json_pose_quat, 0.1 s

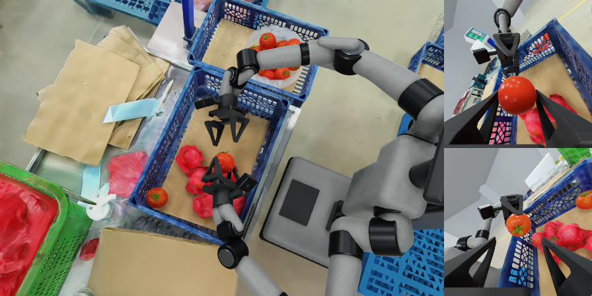R 472 66 445, -34 94 -4, 64 20 -74, 85. L 448 135 444, 37 -87 -32, -74 -7 -67, 64. Camera 366 327 1448, 10 -23 -97, -92 -40 0
{"right": {"position": [0.472, 0.066, 0.445], "rotation": [0.681, -0.617, -0.371, -0.134], "gripper": 0.085}, "left": {"position": [0.448, 0.135, 0.444], "rotation": [0.113, 0.455, -0.674, 0.571], "gripper": 0.064}}

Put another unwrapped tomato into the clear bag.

{"right": {"position": [0.471, 0.068, 0.443], "rotation": [0.681, -0.617, -0.370, -0.134], "gripper": 0.086}, "left": {"position": [0.448, 0.136, 0.444], "gripper": 0.061}}
